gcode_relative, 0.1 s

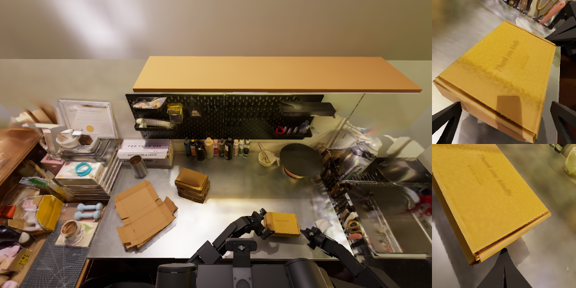R 310 -402 80, 66 52 -55, 74 -58 33, 0. L 336 -214 99, 17 -84 -51, -87 -37 33, 99. Camera -92 77 1235, 68 0 -73, 0 -100 0

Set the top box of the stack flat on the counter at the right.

T1 G91 G1 X-1.9 Y-4.1 Z-8.4
T2 G91 G1 X-2.4 Y-3.5 Z-10.0 A0.1 B0.1 C-0.3 S99.1
